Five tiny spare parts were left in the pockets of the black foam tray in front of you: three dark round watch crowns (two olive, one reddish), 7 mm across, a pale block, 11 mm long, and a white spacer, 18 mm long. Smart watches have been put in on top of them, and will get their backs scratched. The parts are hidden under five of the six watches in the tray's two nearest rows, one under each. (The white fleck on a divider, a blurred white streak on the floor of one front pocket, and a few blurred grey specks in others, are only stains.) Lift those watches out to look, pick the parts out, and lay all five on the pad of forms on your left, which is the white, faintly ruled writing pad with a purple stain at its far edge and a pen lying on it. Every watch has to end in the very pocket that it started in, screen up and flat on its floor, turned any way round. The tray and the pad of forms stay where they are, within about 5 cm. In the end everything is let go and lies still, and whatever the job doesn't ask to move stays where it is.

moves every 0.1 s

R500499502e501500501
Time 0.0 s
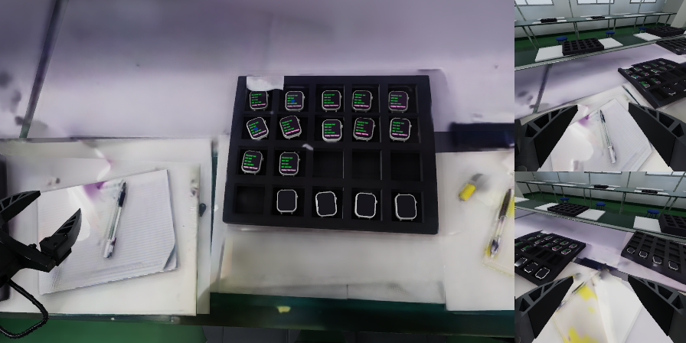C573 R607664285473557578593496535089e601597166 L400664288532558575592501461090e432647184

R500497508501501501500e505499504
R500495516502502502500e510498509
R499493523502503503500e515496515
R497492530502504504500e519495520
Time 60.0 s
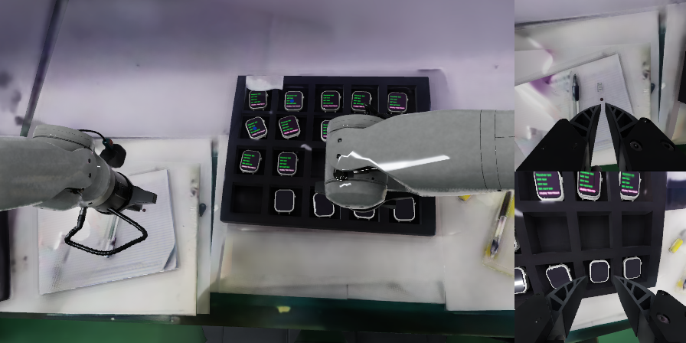C573 R522700291513599500599487489042e584600281 L417700293500600500599500488017e399562265

R501494501 L500494501
R502498501 L500498499
R501498501
R501498501
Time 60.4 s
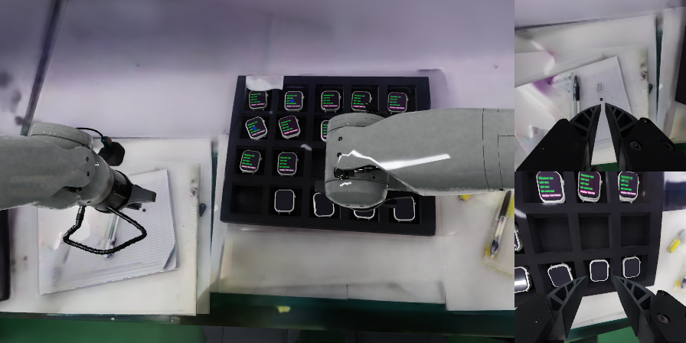C573 R522699291513599500599487489042e584600281 L417699293500600500599500488017e399561264

hold
hold
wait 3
R481501502500495504500e490502504
R443501502499485511500e472505511
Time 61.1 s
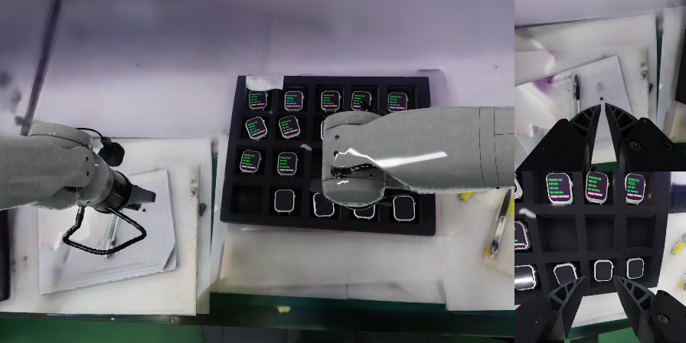C573 R517698291508600500599492495042e583600282 L417699293500600500599500488017e399561264

R432499500499483513500e465506513
R462499498500491507500e480504507
R491501500
hold
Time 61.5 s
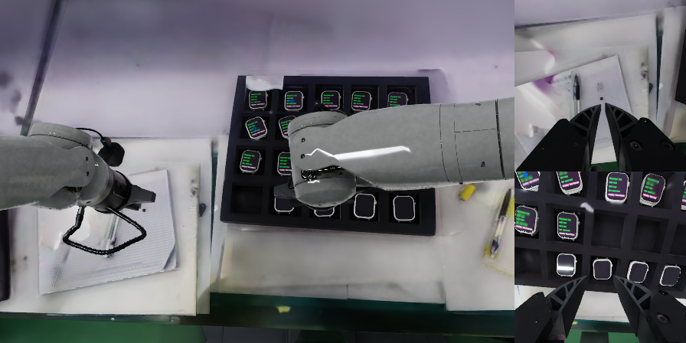C573 R504698291500600500600500506042e575601285 L417699293500600500599500488017e399561264

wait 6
R502504501
R503507501
R503506501
R503506501
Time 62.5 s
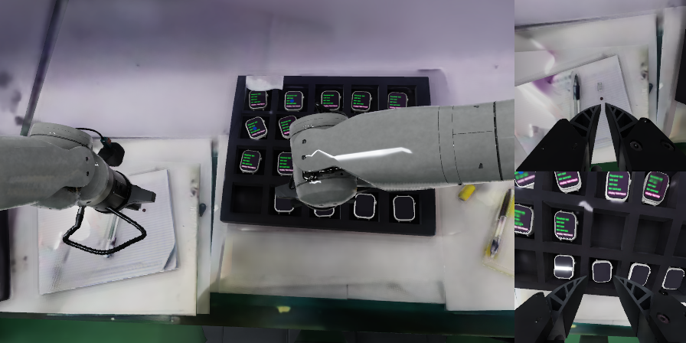C573 R504700292499600501600501506042e575602285 L417699293500600500599500488017e399561264

R502507501e502511497
R502507500e502513496
R501505500
R501505501
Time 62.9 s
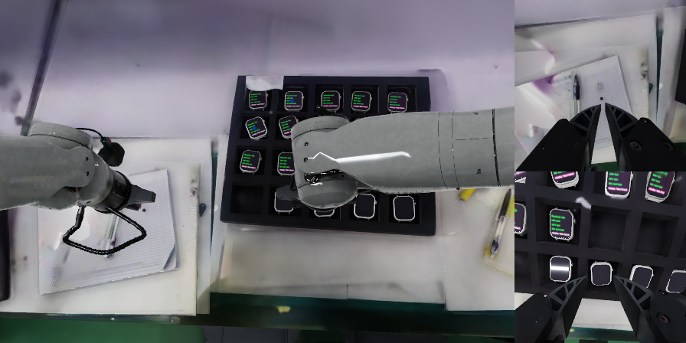C573 R504703292500600500600500506042e576606284 L417699293500600500599500489017e399561264

R501505501
R501505500
R501504500
R500504500
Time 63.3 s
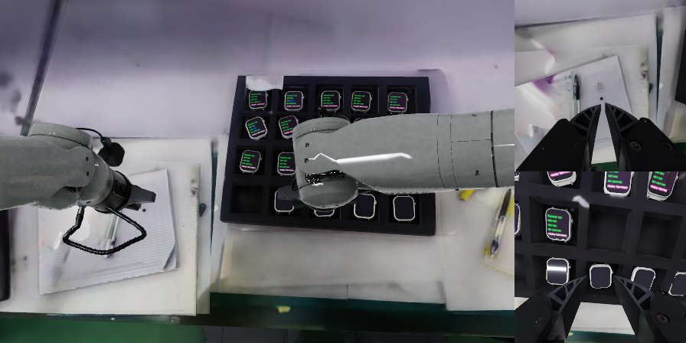C573 R505705292500600501600500506042e576607283 L417699293500600500599500489017e399561264

R500504500
R500505499
R501505499e500508498
R501504500e500508498
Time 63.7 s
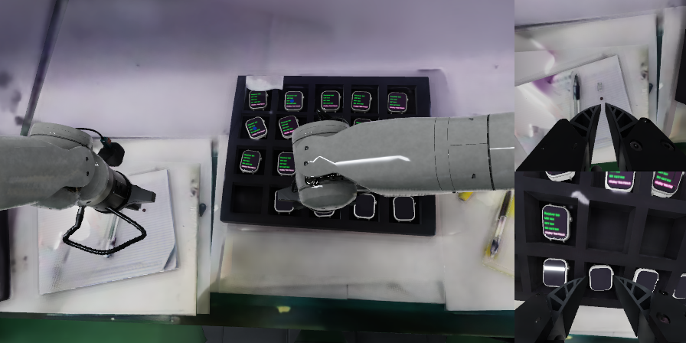C573 R504707292500600501600500506042e575608283 L417699293500600500599500489017e399561264

R500504500
R500504501
R500504500
R499502500
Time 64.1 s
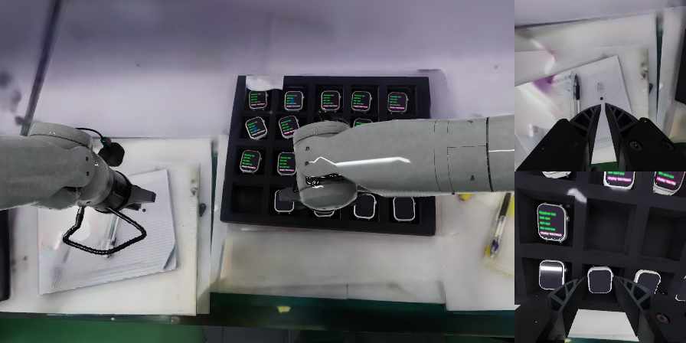C573 R505708292500600500600500506042e576609283 L417699293500600500599500489017e399561264

hold
hold
hold
R499500500500501500488
R499500500500501500488
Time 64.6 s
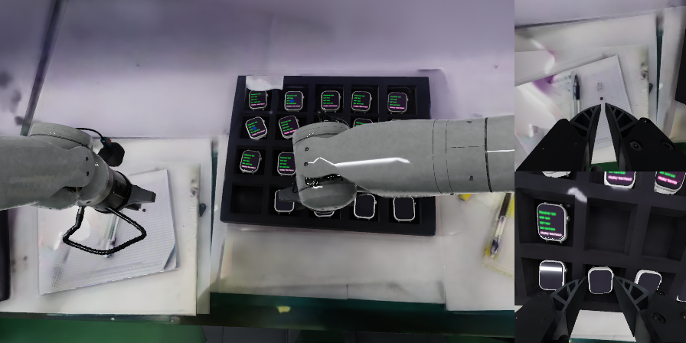C573 R505708292500600501600500506037e575610283 L417699293500600500599500489017e399561264

R500500500499500500493
R500500500499500500494
R500500500500500500494
R500494500500500500504
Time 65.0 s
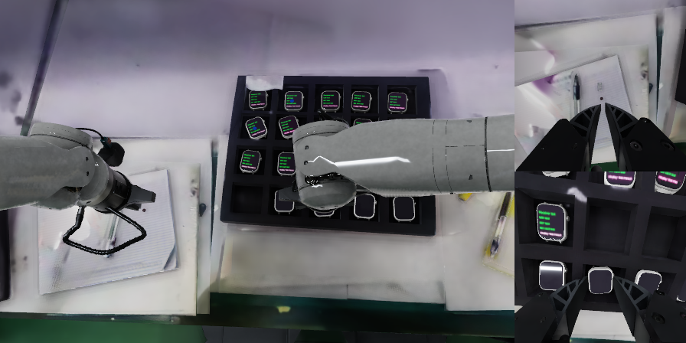C573 R504708292500600500600500506037e575609283 L417699293500600500599500489017e399561264

R500488500
R501484502
R501484502
R501484501
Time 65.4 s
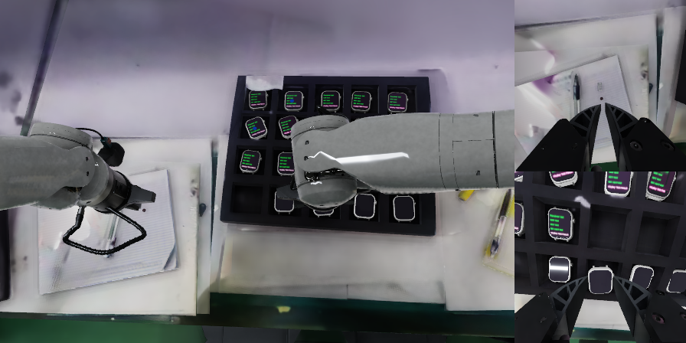C573 R504702291500600500600500506037e576607283 L417699293500600500599500489017e399561264

R501484501
R501486502
R501492502
R501497501
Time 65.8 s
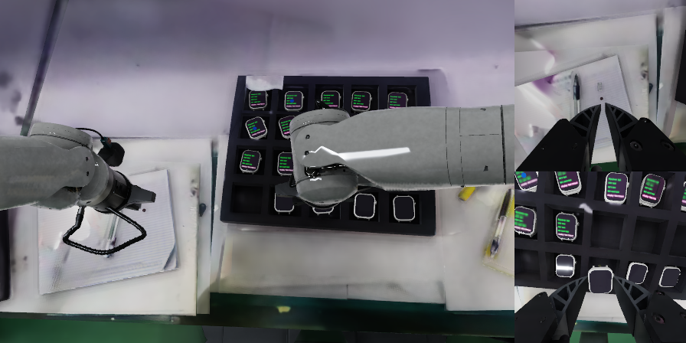C573 R504698292500600500600500506037e577605283 L417699293500600500599500489017e399561264

R502499501
R502499501
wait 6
R509501504501501499500e504496499
R532502513501504497500e517486496
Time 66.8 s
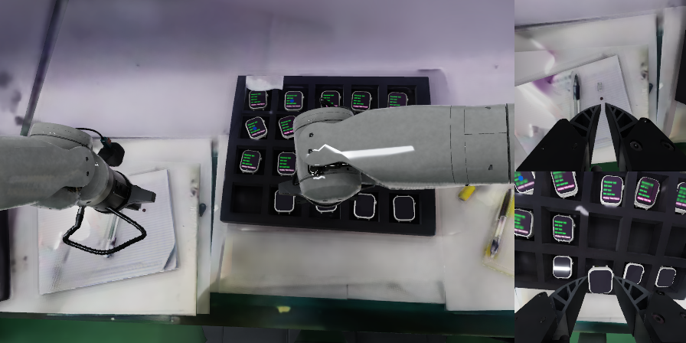C573 R507698293501600500600499505037e580603282 L417699293500600500599500489017e399561264

R561502522501508496500e534475489
R583499526502512496500e547466480
R591495520501515497500e551463472
R586492510500517500500e549466465
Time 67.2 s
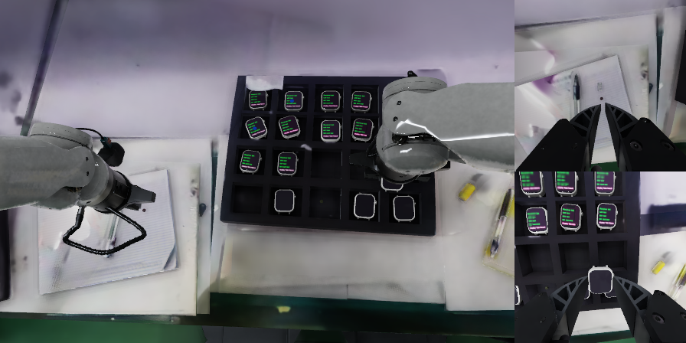C573 R539697302504600502599496488037e596591274 L417699293500600500599500489017e399561264

R572492501499517502500e543473462
R553494495499514504500e533482466
R530496495499509503500e520490477
R513499497500504501500e508497490
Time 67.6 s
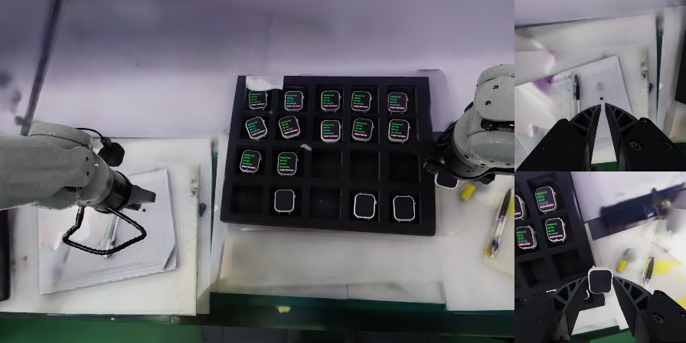C573 R557694301500600500596500471037e608584263 L417699293500600500599500489017e399561264

R503500499
hold
hold
hold
L502499504500502501500e503499503
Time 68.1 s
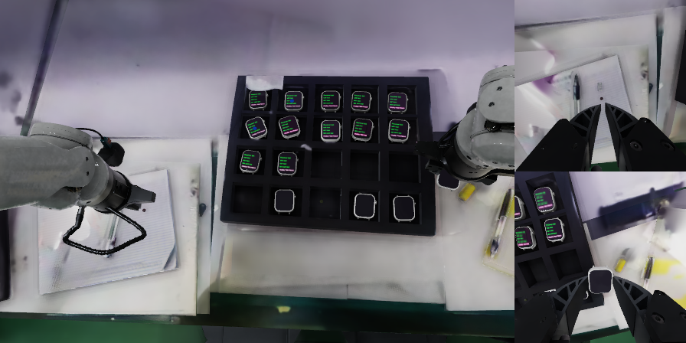C573 R557694300500600500596500471037e609583262 L417699293500600500599500488017e401561265

L511496515501508503500e513498513
L526493529501516505500e526497525
L546493537501523506500e540499534
L569496537501529505500e551503540
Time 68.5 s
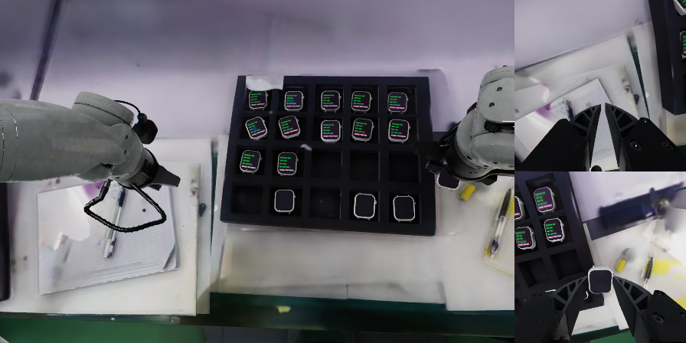C573 R557694300500600500596500471037e609583262 L430696305494600502593507465017e412560274

L592501527500533503500e561509541
L610506511499534501500e567515538
L621509491497534499500e568521531
L620509473496531497500e564523523
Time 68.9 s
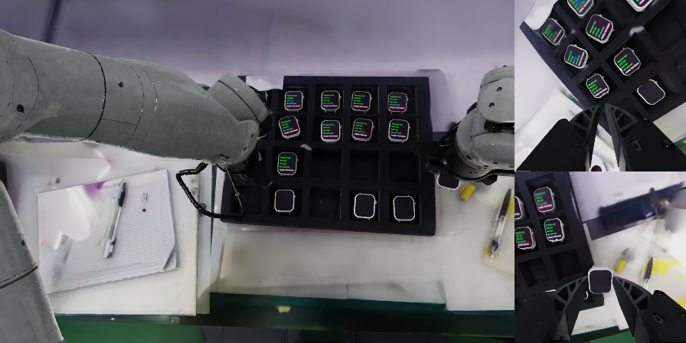C573 R557694300500600500596500471037e609583262 L474698307494600504568507427017e436565287

L608507462496527495500e556523515
L584504461496521495500e544518508
L552502473498512497500e527512504
L522501488499505499500e512506501
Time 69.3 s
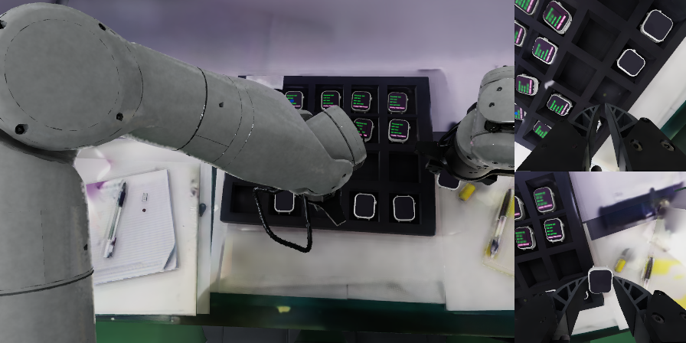C573 R557694300500600500596500471037e609583262 L502699295499600500548501412017e451572291

L506501497
hold
hold
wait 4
L501504500
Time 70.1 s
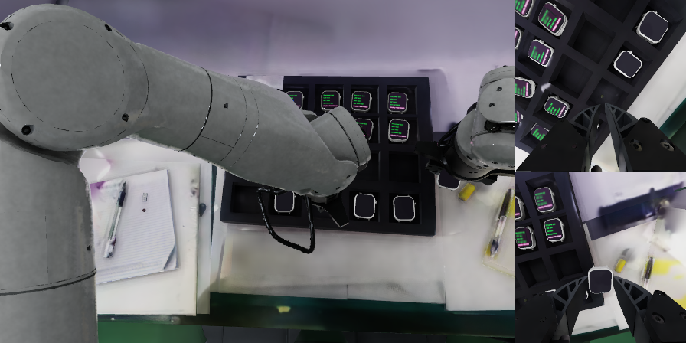C573 R557694300500600500596500471037e609583262 L503699295500600500548500412017e452572291

L502508501
L501507500
L500507500
L500508501
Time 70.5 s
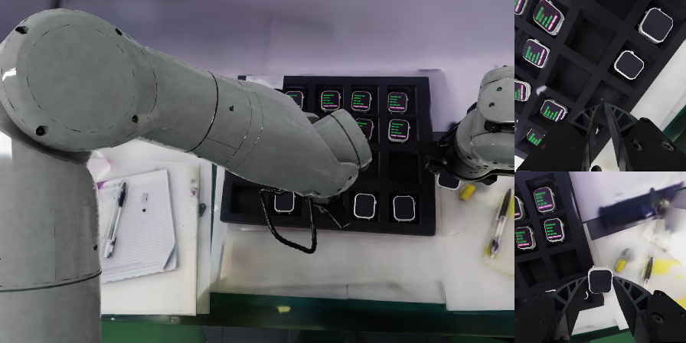C573 R557694300500600500596500471037e609583262 L504702295500600500547500412017e453575291

L500507500
L500507500
L500507501
L500507500
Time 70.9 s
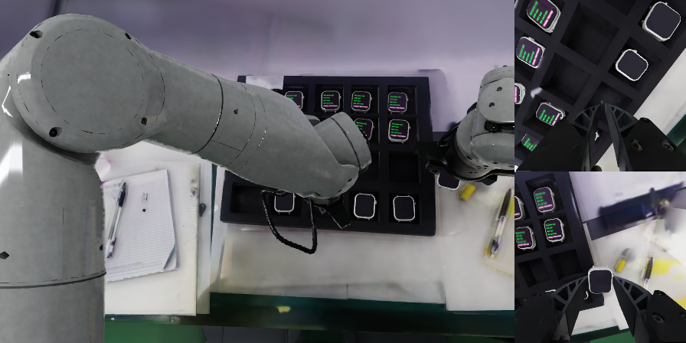C573 R557694300500600500596500471037e609583262 L504704295500600500547500412017e454576292

L500506500
L499505500
L499505501
L500505500
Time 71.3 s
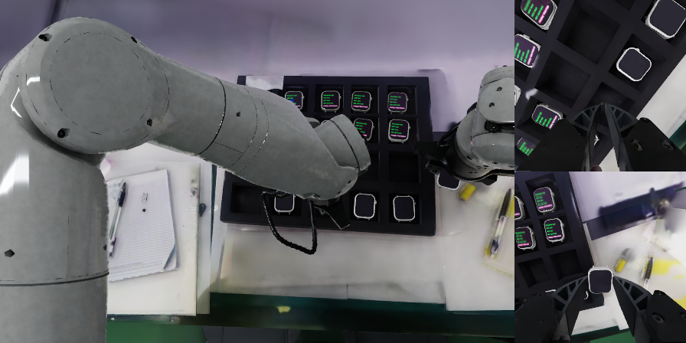C573 R557694300500600500596500471037e609583262 L504706295500600500547500412017e454578292

L500505500
L500504500
L499504501
L499504501
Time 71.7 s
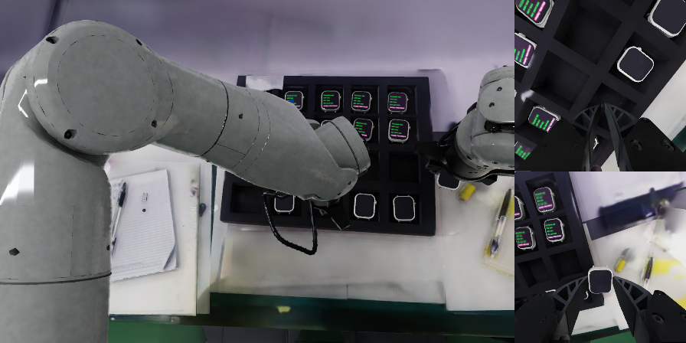C573 R557694300500600500596500471037e609583262 L504708295500600500547500412017e455579292

L499505500
L500505500
L500505500
L500504501
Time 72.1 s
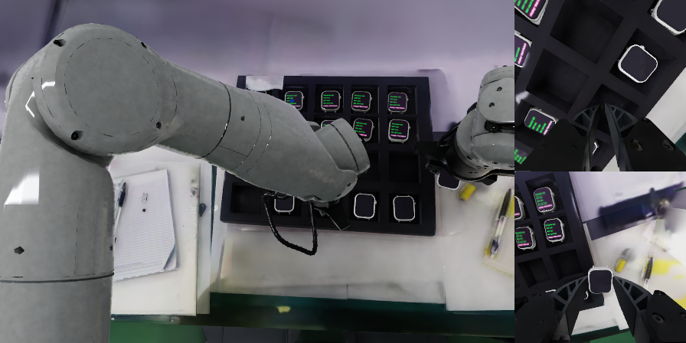C573 R557694300500600500596500471037e609583262 L504709295500600500547500412017e455581292

L500504500
L500502500
hold
hold
hold
